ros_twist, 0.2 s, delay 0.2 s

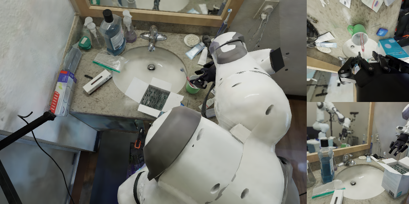R 441 -145 155, 22 49 -84, -91 42 1, 50. Camera 43 26 909, 33 1 -94, 8 -100 1

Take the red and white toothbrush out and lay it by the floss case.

twist: {linear: {x: -0.001, y: 0.005, z: 0.001}, angular: {x: 0.00, y: 0.00, z: 0.00}}
gripper: {position: 0.050}
